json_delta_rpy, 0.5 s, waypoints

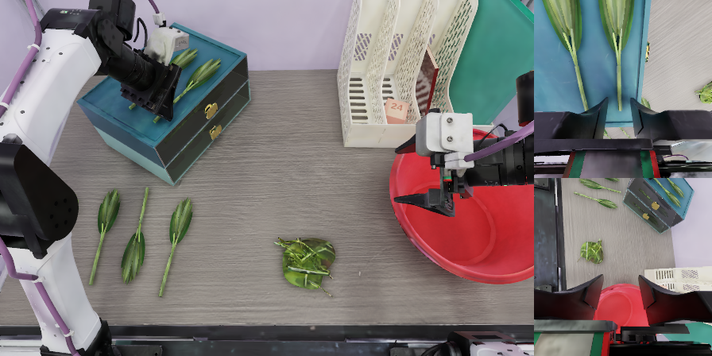R 250 -187 277, 26 80 -55, 94 -8 33, 72. L 468 237 178, 38 -27 -88, -55 -83 2, 41. Camera -7 4 707, 50 2 -86, 1 -100 -2

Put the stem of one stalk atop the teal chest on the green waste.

{"right": {"position": {"x": -0.7, "y": 0.0, "z": -0.1}, "rotation": {"roll": -0.4, "pitch": 0.1, "yaw": -0.1}}, "left": {"position": {"x": 0.2, "y": -1.0, "z": -3.9}, "rotation": {"roll": -0.2, "pitch": -1.2, "yaw": 1.4}}}
